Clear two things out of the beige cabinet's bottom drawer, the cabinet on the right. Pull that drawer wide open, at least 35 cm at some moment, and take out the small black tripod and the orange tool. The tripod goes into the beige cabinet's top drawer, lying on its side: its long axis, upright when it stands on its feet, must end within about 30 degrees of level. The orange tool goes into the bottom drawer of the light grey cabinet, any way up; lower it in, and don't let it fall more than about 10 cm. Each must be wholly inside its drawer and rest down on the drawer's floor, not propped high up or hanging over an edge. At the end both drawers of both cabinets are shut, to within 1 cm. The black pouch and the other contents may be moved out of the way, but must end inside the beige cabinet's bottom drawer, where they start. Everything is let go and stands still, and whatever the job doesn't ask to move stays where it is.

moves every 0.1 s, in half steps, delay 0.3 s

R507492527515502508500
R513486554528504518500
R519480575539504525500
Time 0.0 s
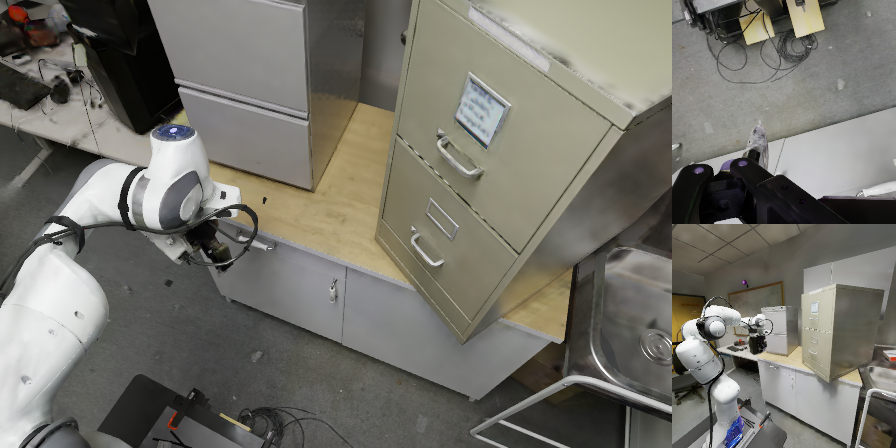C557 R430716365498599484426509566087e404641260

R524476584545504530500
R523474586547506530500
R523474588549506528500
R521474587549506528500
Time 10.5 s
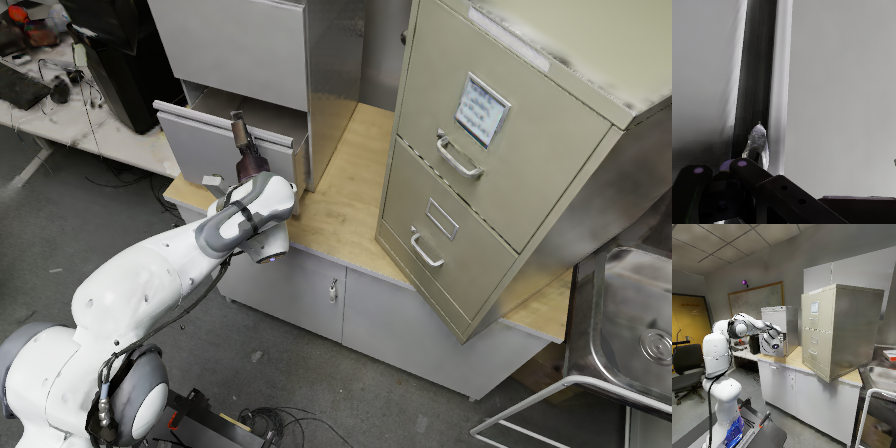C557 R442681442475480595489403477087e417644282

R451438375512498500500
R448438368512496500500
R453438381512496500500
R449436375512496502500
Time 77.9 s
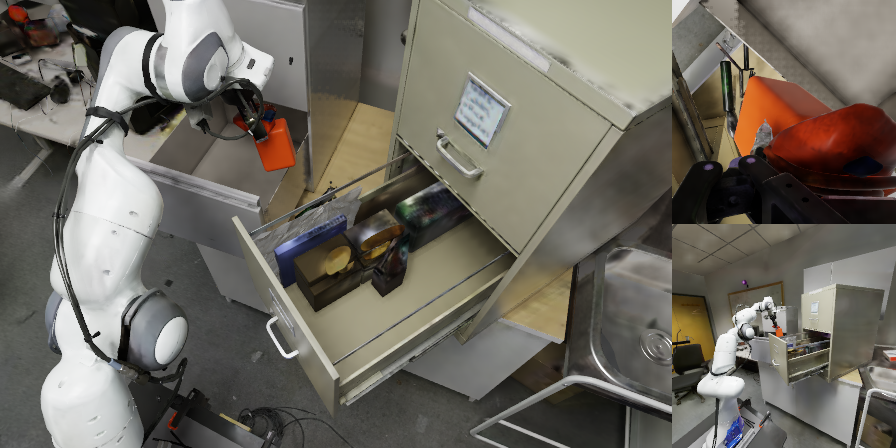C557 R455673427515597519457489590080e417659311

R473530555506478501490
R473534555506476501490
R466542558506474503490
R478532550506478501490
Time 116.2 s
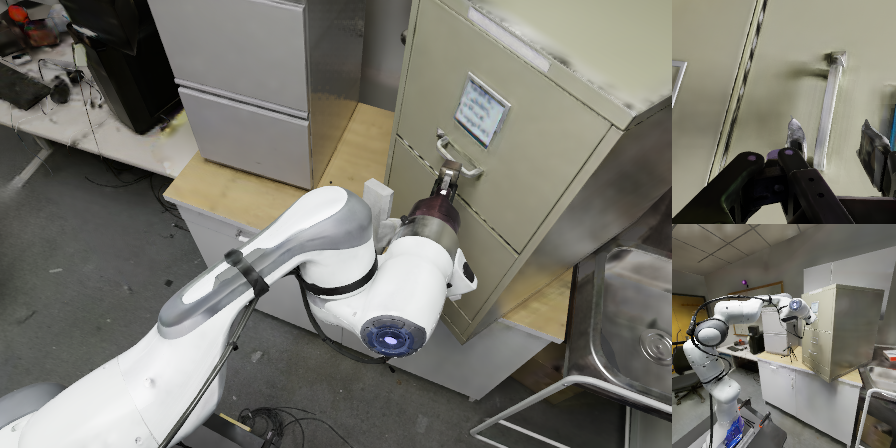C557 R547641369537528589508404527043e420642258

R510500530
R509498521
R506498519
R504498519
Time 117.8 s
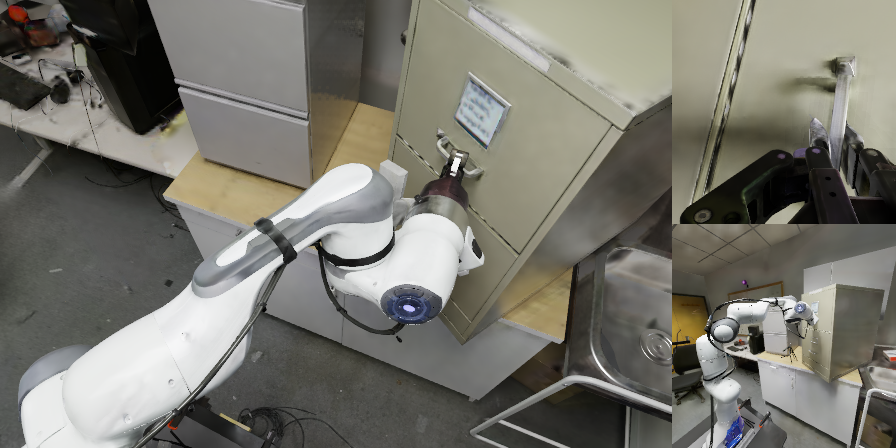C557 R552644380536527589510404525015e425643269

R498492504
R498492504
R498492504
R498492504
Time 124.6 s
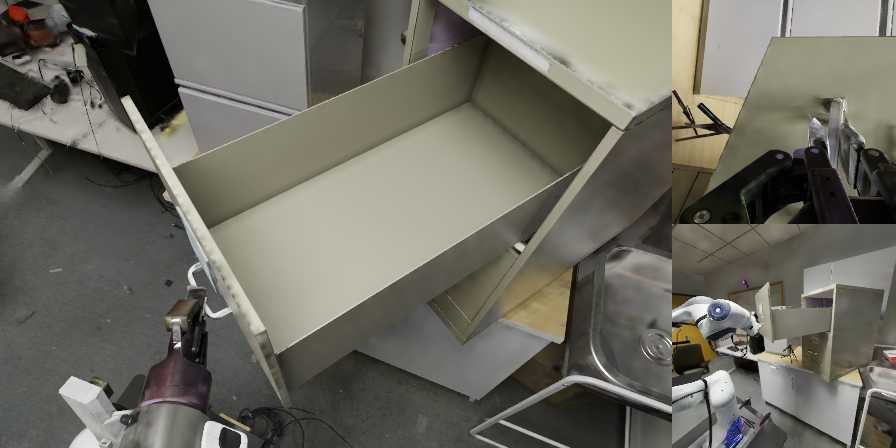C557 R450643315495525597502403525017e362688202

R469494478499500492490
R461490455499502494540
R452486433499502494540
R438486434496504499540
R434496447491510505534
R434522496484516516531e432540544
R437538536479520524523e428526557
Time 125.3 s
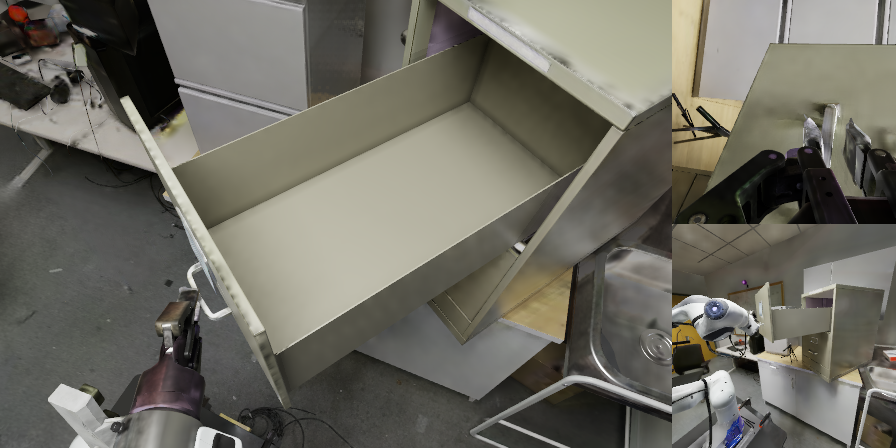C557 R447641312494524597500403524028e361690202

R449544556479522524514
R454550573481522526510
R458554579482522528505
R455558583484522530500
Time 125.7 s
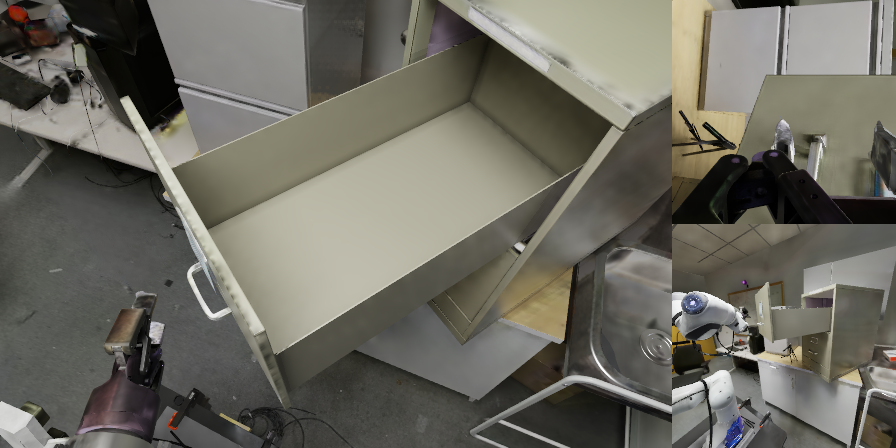C557 R436638310495527596508404528064e354695206

R467552566487520525500
R470554565487522525505e451524552
R473554567489524525505e453526553
R470558577489524527500
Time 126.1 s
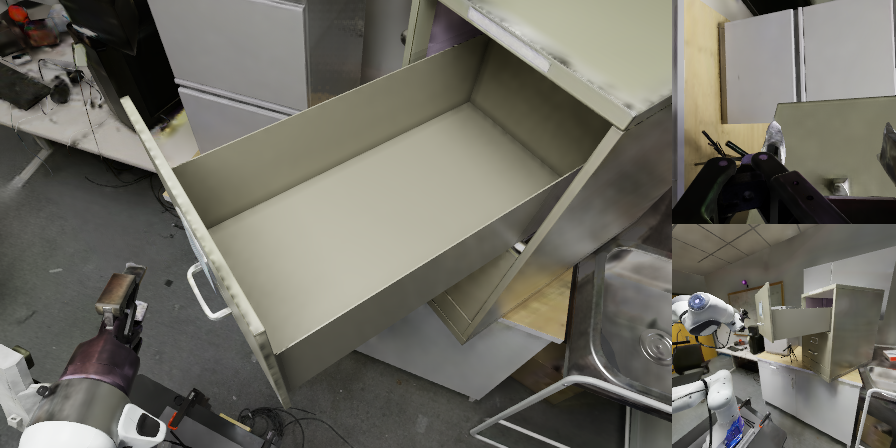C557 R429642320496533594520408533069e349695211

R480556564489524521500
R484560564489524521500
R485560567491526521500
R481564574491528523500
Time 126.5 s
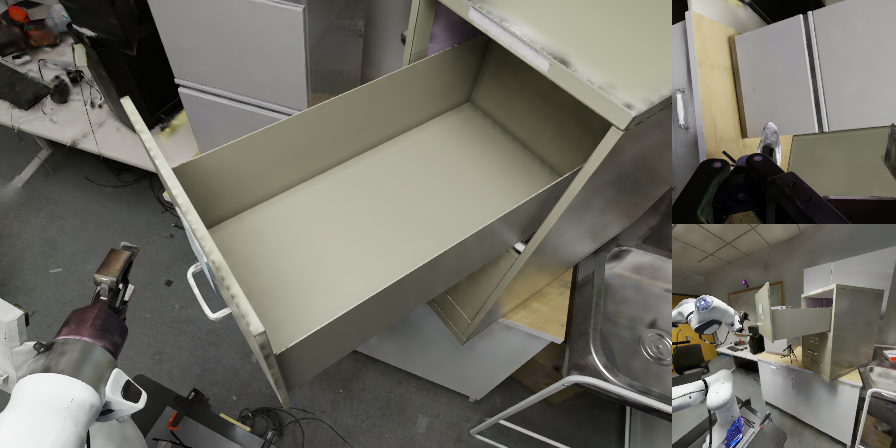C557 R421647331496539592533413538074e345695217

R490560561494526519500
R494564560494528519509e475534521
R496566562494530519509e480532518
R491572569493530521508
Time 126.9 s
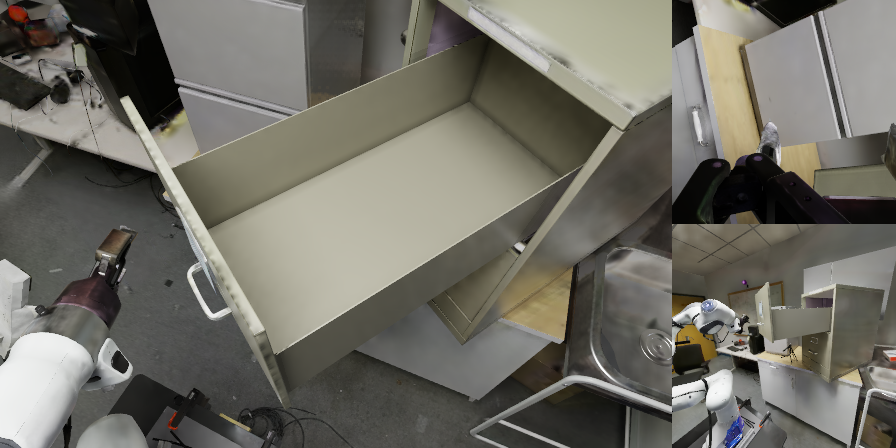C557 R415651340497542591542418540074e342696220

R493564558496526518500
R497568556496526518500
R501572557497528520500e492522499
R502580565497530522500e496516498
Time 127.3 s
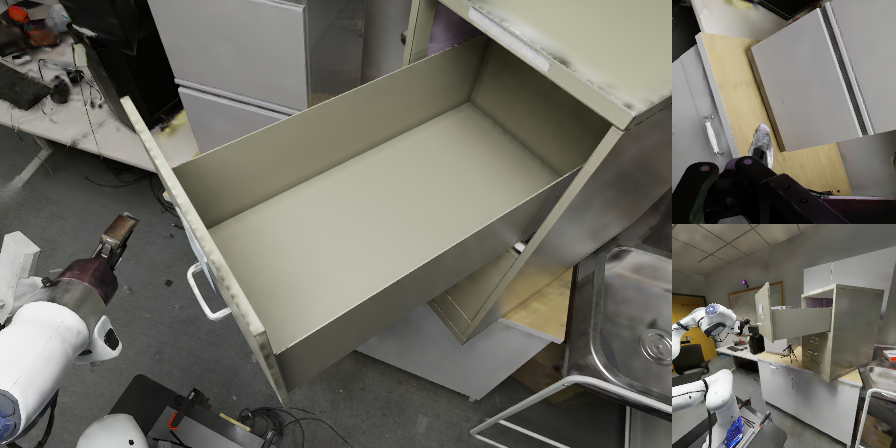C557 R411658349499545589552424539083e340698223

R506572551498526518500
R510576552500526518500
R517578555499528520500
R522588561499530522500e499494504
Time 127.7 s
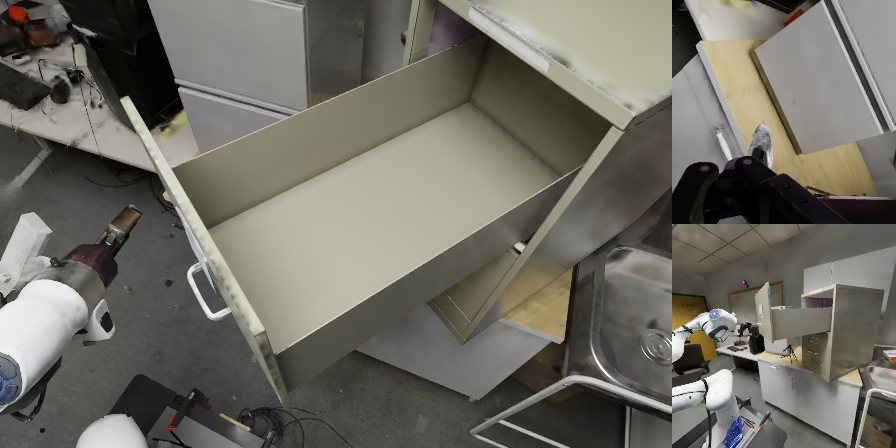C557 R406665358502547588562430536083e339699224

R528578550500528516500e506486497
R534582549500528516500
R534586547501526520500
R538596551503528523500
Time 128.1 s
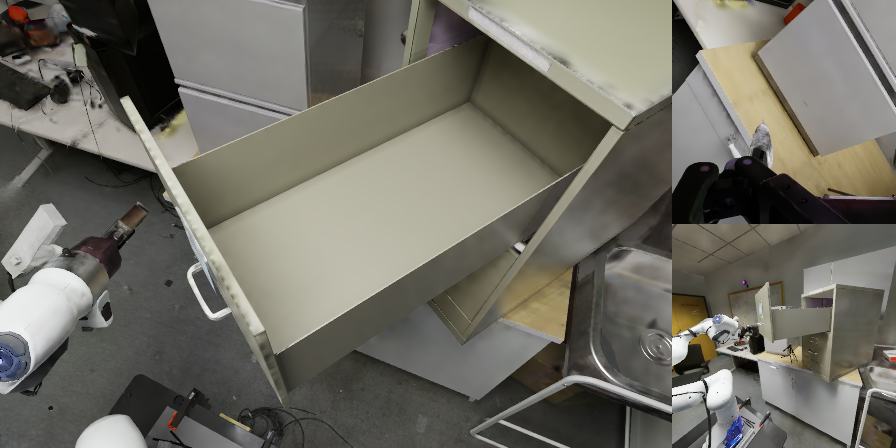C557 R404674368506548588571436530083e338700225

R541584540502526516500e503478510
R548588536504528515500e502478512
R552590533506530515500
R552600533506530517500
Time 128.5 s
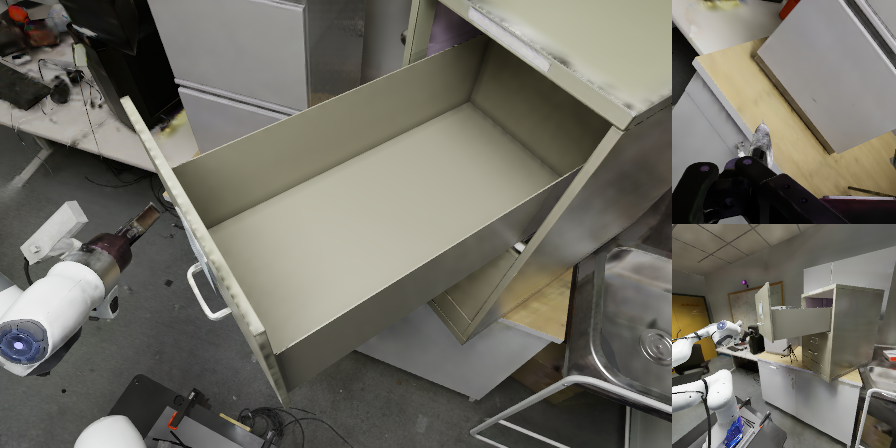C557 R404683374507547588578442524083e339698225

R552588523504528515500
R560588520504528513500
R570588519506530513500
R580596520508530513500e485484555
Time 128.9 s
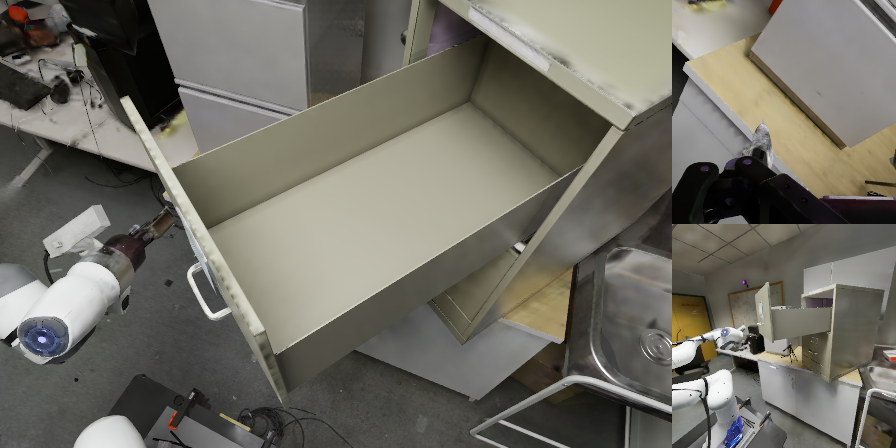C557 R405694381511545589584448516083e339695227

R579584514505528507500e485484553
R587582511503526504500
R594582508505524505500
R599586511507522507500
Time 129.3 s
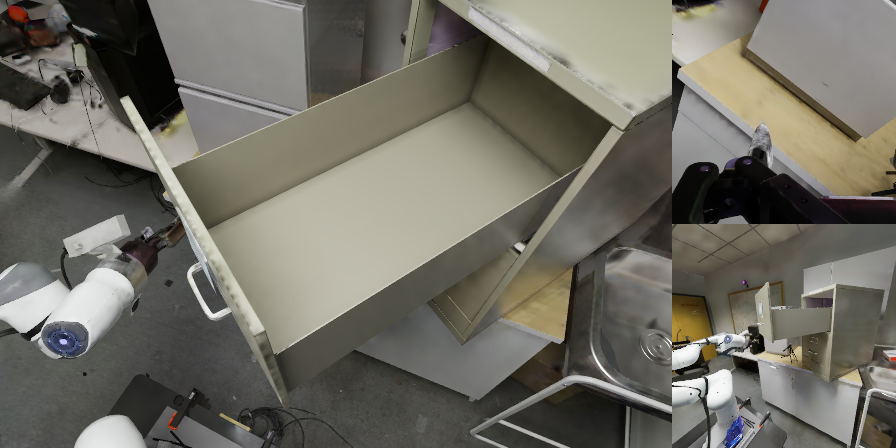C557 R408706386514542590590457506083e337694232

R594574504504520502500
R603572501502518502500
R605570499501514504500e485494587
R609572498503512506500e488490593
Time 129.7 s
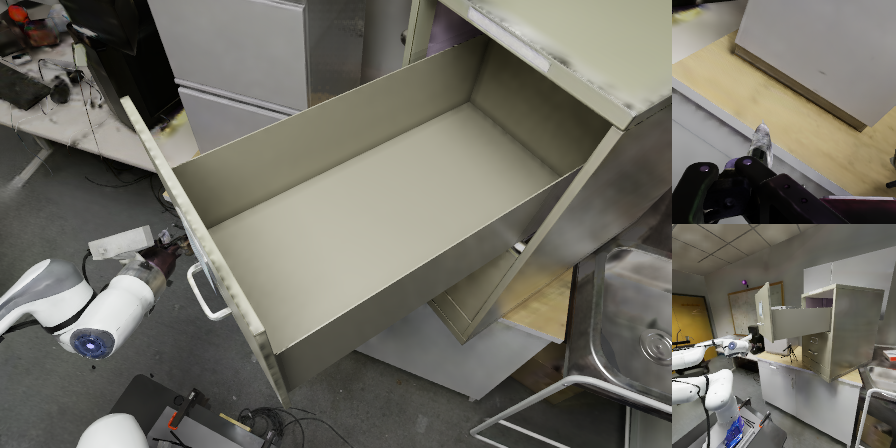C557 R414715389516539591592462501083e335693239

R604566493499512504500
R600560489498510504500
R593552486498508504500
R587548483498506504500
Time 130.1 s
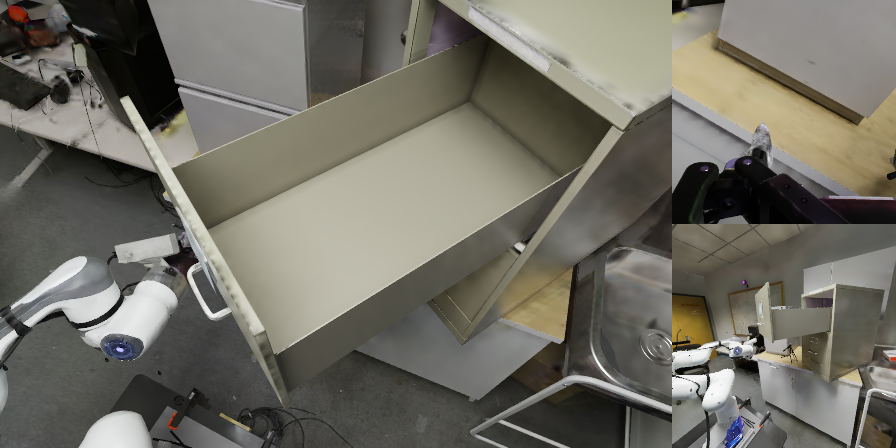C557 R422722391516536592594466497083e333693249

R583546480496506501500
R575544477496506501500e511474554
R570542477494506501500e512474546
R562540476494506501500
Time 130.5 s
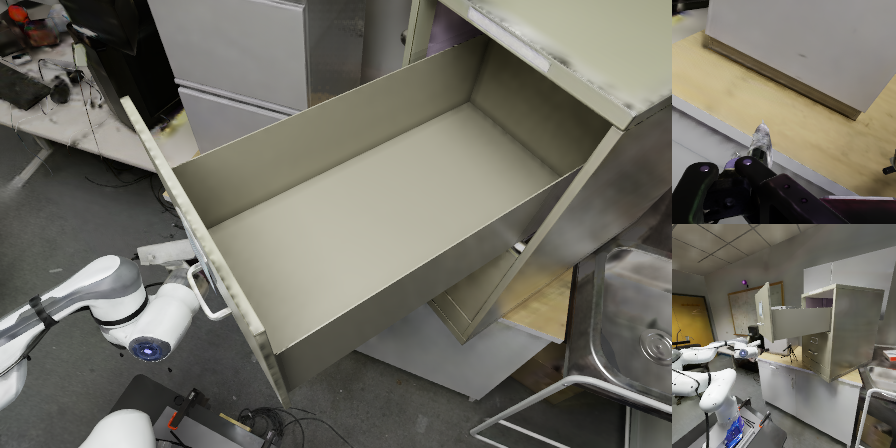C557 R431726393514535593595469497083e333691259

R560538475494508501500
R560536475496508501500
R560534475496508501500
R556532475496508499500e514478530
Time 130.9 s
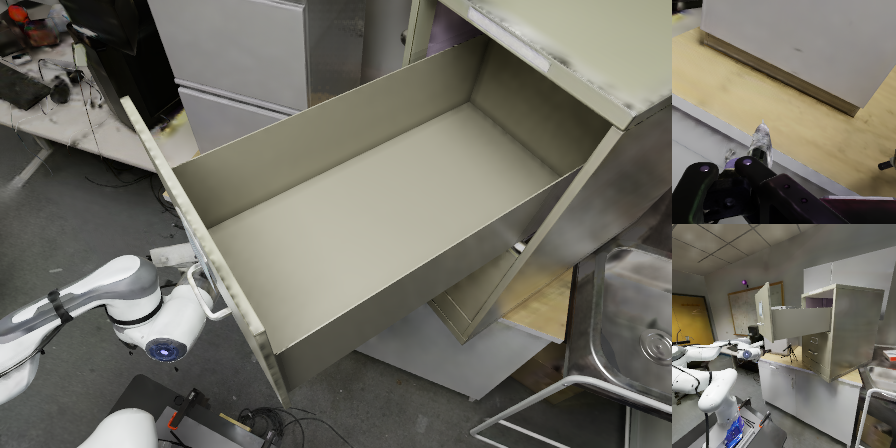C557 R435728394512536593596471499083e334688264

R552532472494508499500e511482524
R544530473494508499500
R540528473494508499500
R539526475494508499500
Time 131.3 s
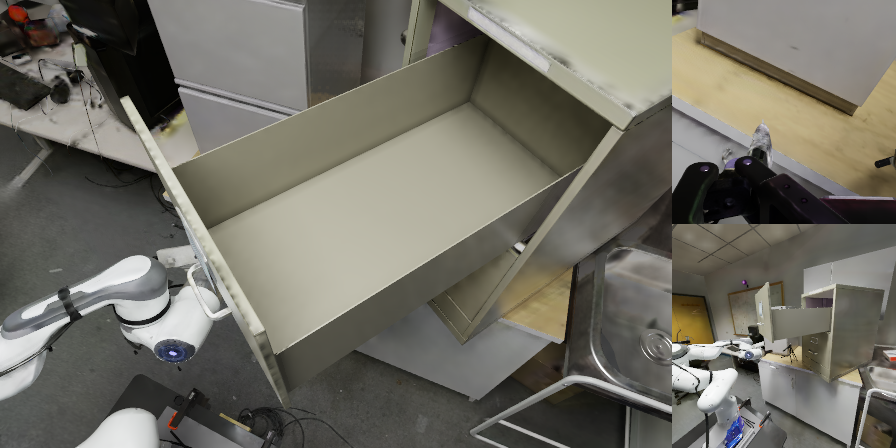C557 R437729394512535593596471499083e335686266

R539524475494508499500
R535524476496508499500
R527520481496506499500
R511514489
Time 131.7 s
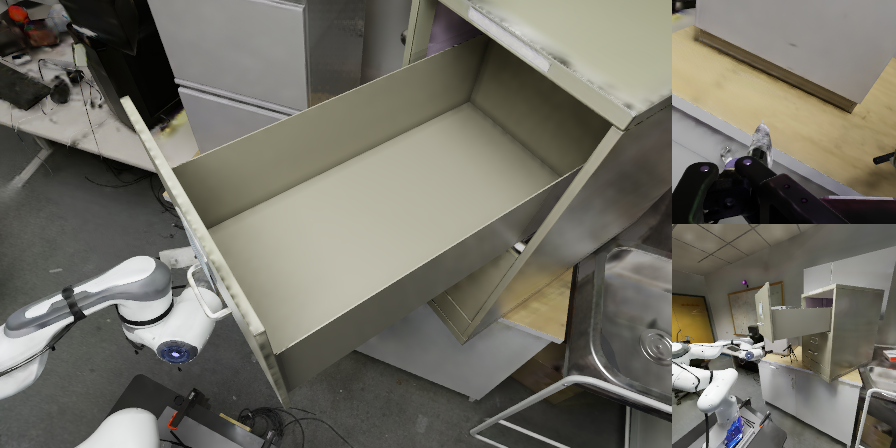C557 R439730393513536593596472498083e336685267

R502508496
R496504501
R496502501
hold
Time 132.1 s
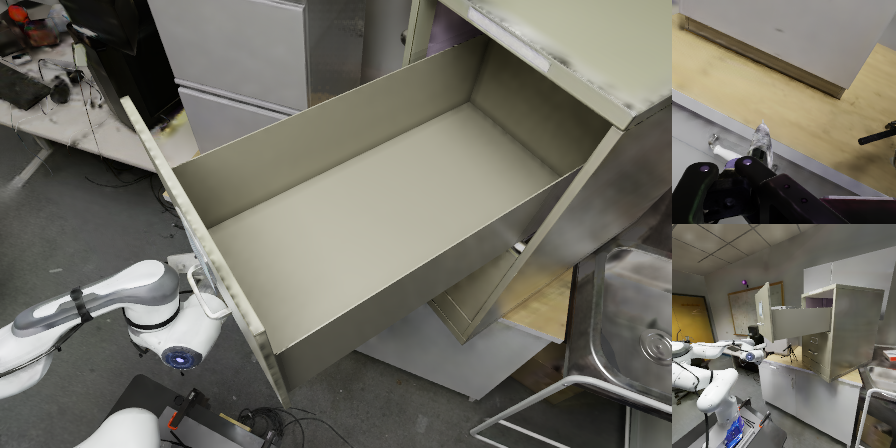C557 R443732390515537592596472496083e337684268

R498496502
R500494502
R500494502
R502496502e497504506
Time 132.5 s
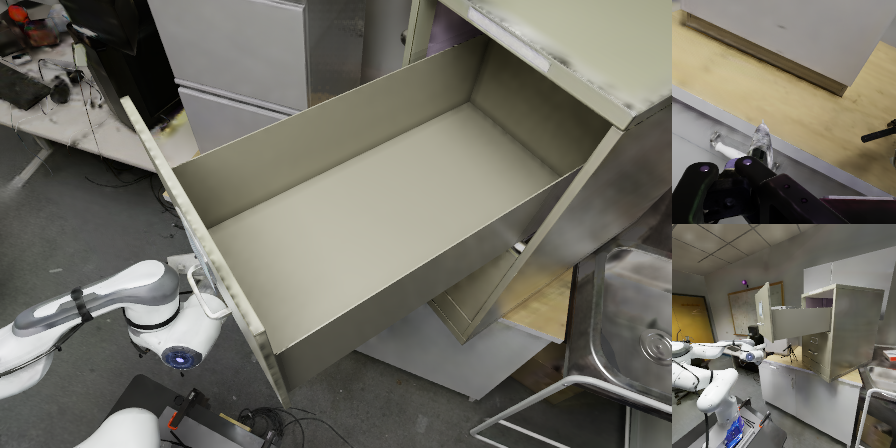C557 R442733390515537592596472496083e337684270

R509502507500498500500e501504522
R522510515500496502500e506504549
R539520525499492506500e514502582
R558528532499490508500e526502616
R576534534501488510500e542500644
R588536533502486512500e562498659
R597536528506484517500e582494666
R602530521510484519500e604492666
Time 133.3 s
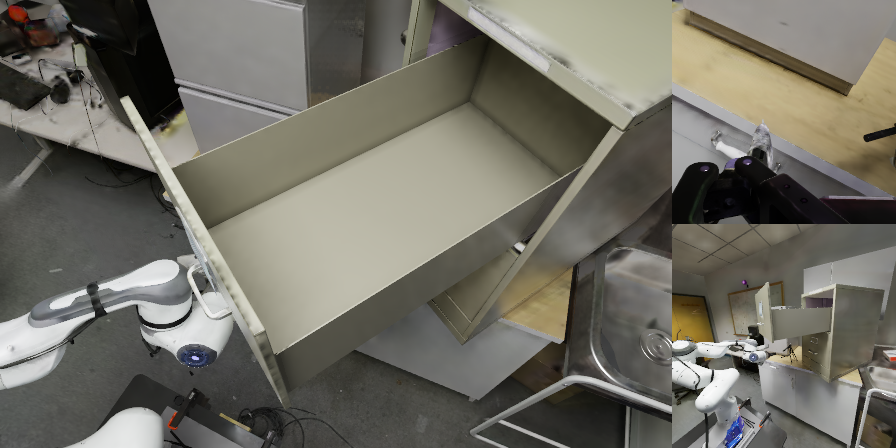C557 R448737393509538592597475501083e340685281

R605524511514484520500e623488659
R607514501520484521500e641484645
R604502493524484521500e653482628
R599490482528484520500e662480609
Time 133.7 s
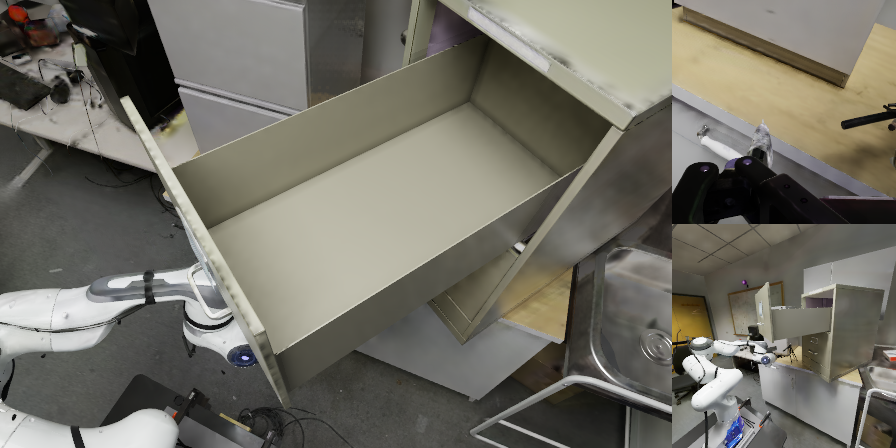C557 R460742395500537593598482507083e349686301

R594478474530484518500e662480589
R585468466532486516500e657480568
R575464465530488514500e643480548
R561462467529490512500e623482532
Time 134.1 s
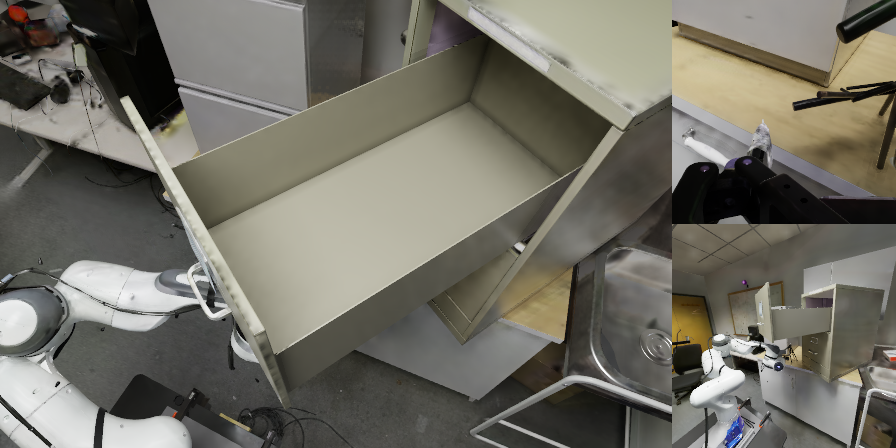C557 R478744391490527596599492513083e371686322

R544466473525492509500e596484518
R524472485519492506500e565486508
R508478497514494504500e536486501
R497484506510496501500
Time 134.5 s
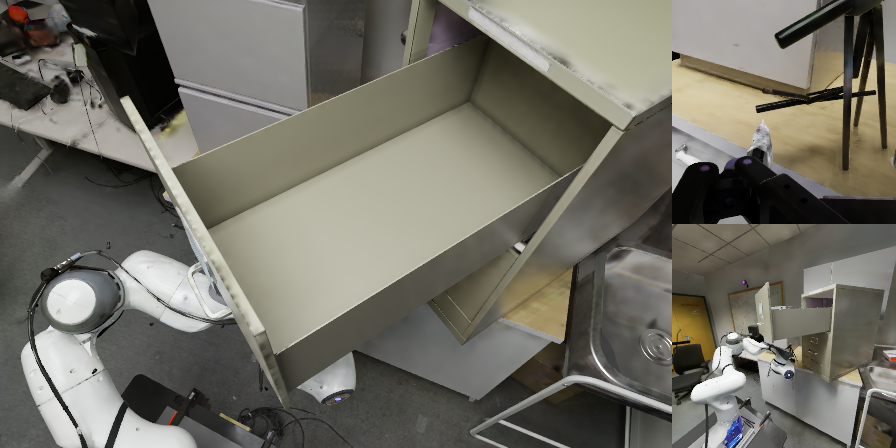C557 R490741383485514598599496516083e389685330

R491488511506496501500
R491488509506496501500
R491488509506496501500
R491490507506498501500
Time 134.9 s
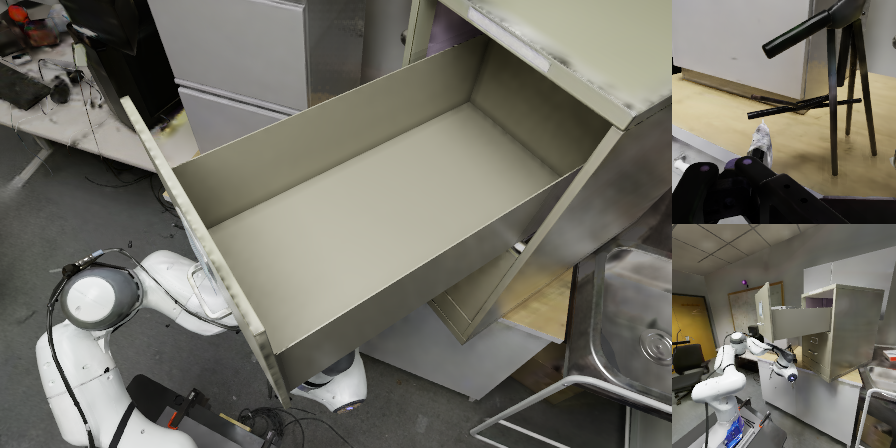C557 R492739382484510598598496517083e395685331

R493490505
R496494503
R498496502
hold
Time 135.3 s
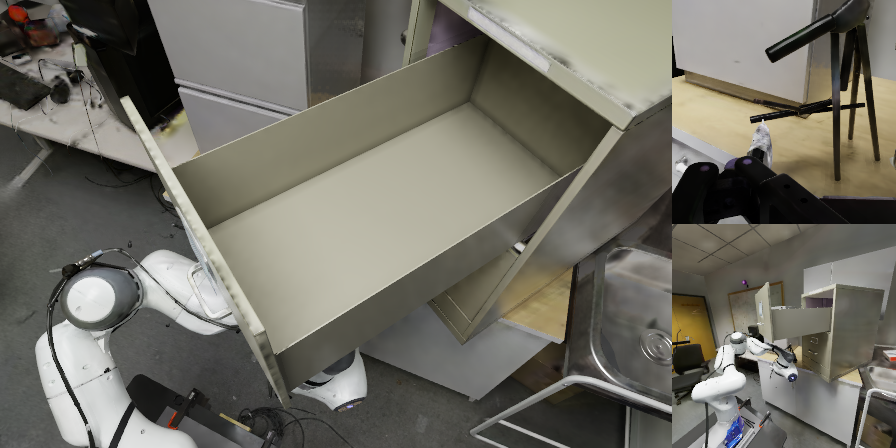C557 R491739383483509598598496518083e395684331

hold
hold
hold
hold
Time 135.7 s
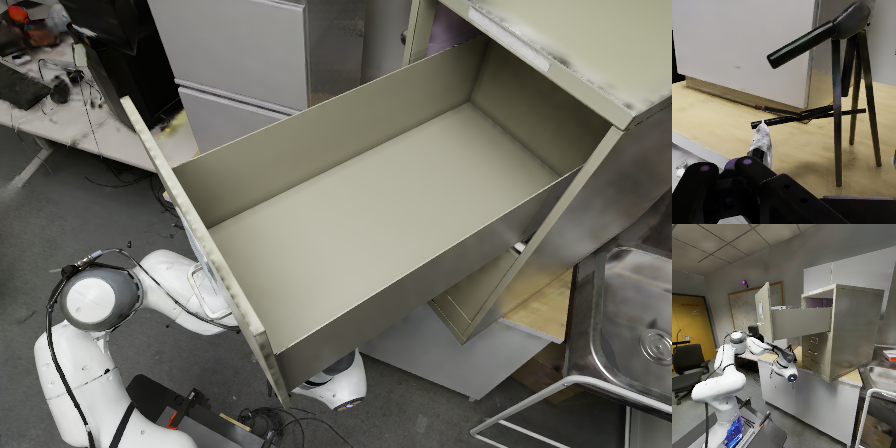C557 R491738383482507598598496518083e396683331

R507496511498496500500e505508505
R519480545498490498500e522524515
R533464589498478498500e543544528
R542460626496468498500e567568541
R544476643490462501500e585588547
R537502634484460502500e589598548
R526526600481468504500e574592540
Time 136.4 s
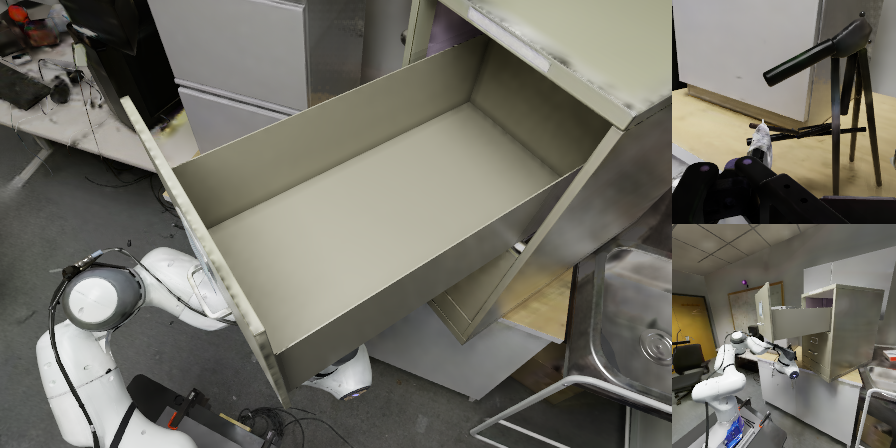C557 R492733390478505597597493522083e398684331

R517536561483478504500e551574531
R511536528486488502500
R507528511488494502500
R505518505490496503500
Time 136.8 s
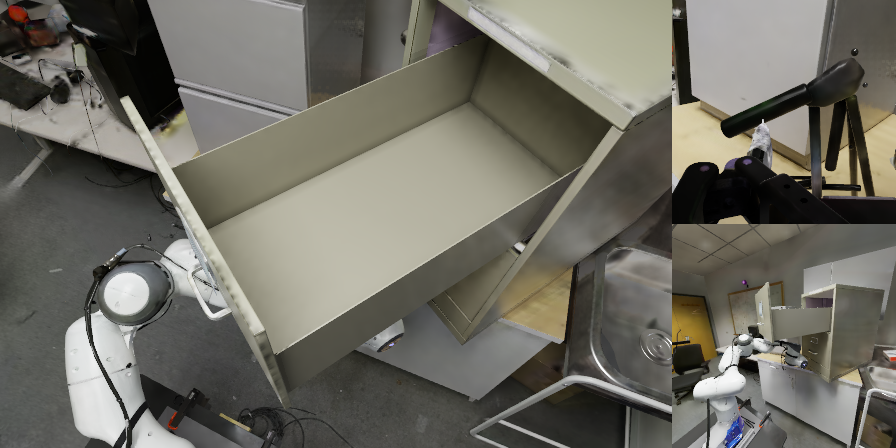C557 R496728409461506592592494539083e408692336

R506512503492496503500
R506510501492498501500
R506510501494498501500
R506510499
